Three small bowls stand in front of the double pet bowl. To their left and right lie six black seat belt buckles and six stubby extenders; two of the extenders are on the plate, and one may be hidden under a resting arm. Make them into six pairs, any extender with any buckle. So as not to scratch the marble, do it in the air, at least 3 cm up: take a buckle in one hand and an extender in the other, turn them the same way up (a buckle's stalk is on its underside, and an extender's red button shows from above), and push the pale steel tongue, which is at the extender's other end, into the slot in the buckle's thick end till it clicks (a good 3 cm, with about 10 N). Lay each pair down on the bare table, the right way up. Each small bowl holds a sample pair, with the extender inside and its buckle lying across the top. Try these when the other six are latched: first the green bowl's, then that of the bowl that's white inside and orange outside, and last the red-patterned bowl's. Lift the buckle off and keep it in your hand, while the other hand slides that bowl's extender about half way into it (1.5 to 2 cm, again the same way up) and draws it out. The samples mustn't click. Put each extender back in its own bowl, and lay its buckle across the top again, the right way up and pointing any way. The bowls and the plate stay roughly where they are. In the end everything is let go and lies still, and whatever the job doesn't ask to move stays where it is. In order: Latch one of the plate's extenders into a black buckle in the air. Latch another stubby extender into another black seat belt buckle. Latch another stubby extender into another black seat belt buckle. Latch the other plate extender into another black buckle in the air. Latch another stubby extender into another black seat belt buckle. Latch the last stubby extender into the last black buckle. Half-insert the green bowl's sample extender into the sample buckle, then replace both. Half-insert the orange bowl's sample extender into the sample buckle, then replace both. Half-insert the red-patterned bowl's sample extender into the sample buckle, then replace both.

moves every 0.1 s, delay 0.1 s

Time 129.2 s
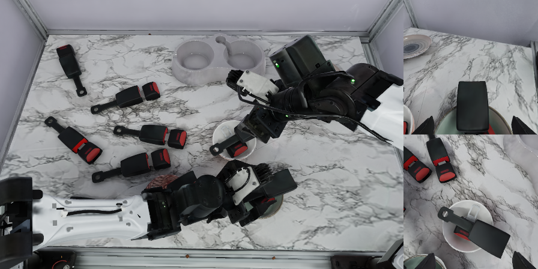C564 R523631329454583531553498585073 L533645294588533534536500407078

hold
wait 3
L506510503
L512520505499501501500
L520519509500501498500
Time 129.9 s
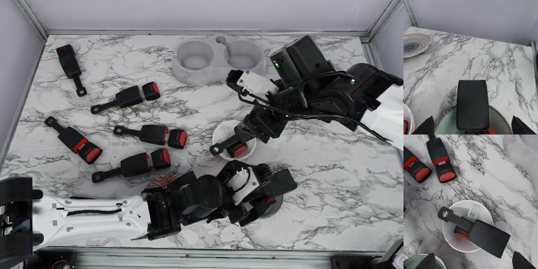C564 R523631329454583531553498585073 L534646294588534534536500407078

L526515511501501495500
L523512510502501494500
L520509508502501495500
L511510505501500497500
